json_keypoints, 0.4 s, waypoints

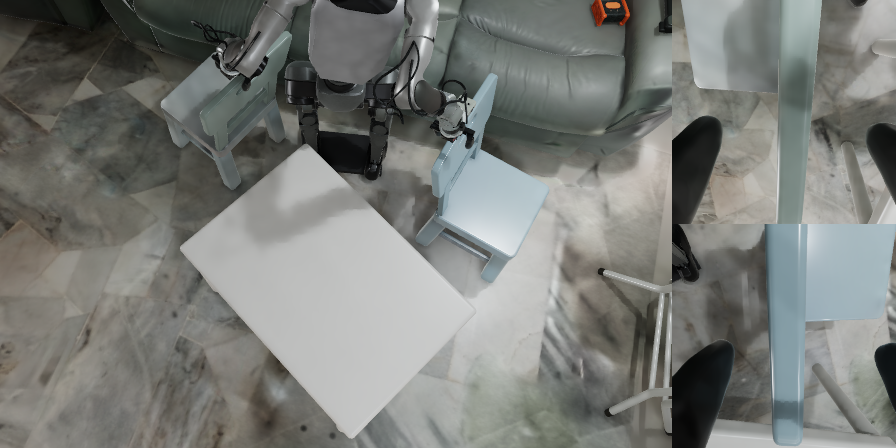R -122 -295 680, 15 -28 -95, -44 -88 19, 78. L -9 325 694, 21 9 -97, -56 -80 -19, 77. Camera -900 -3 2115, 33 0 -94, 10 -99 3
{"right": {"points": [-139.6, -261.0, 793.7, -99.9, -252.3, 670.6, -143.4, -338.1, 689.5]}, "left": {"points": [-33.2, 314.3, 810.6, -35.9, 286.1, 684.3, 18.9, 364.4, 703.2]}}

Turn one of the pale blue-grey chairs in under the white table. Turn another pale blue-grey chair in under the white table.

{"right": {"points": [-134.4, -266.0, 755.6, -96.2, -258.8, 632.4, -137.9, -342.7, 651.7]}, "left": {"points": [-31.7, 321.3, 771.2, -35.9, 292.9, 645.4, 17.6, 369.4, 662.1]}}
